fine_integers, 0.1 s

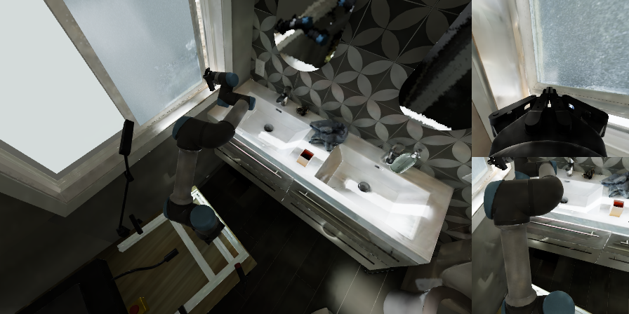R 645 606 227, 7 90 -42, 3 42 91, 1. Camera -106 -306 1109, 40 35 -85, 65 -76 -1
64505,60550,22676,1046,26110,16628,122

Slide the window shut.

66299,60342,22580,1100,26087,16592,2
